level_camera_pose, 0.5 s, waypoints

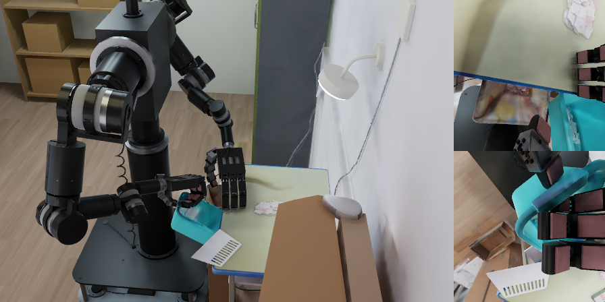R -175 1295 1493, -8 76 65, 95 26 -19, 0, tips -17 93 159, -22 107 137, -23 97 87, -20 118 64. L -27 1295 1600, -74 49 -47, -68 -50 54, 94, tips -30 -94 162, 12 -193 195, 8 -215 169, 4 -236 141. Camera 1334, 0 56 83, 100 0 0
R456824623492576565595526481000t500500500i500500500m500500500r500500500 L493824650426549453432450554094t500500500i500500500m500500500r500500500

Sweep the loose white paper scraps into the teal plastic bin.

R456824623493576565595525481000t500500501i500499499m501499499r501499499 L489824644426549453432450554095i499499501m500501500
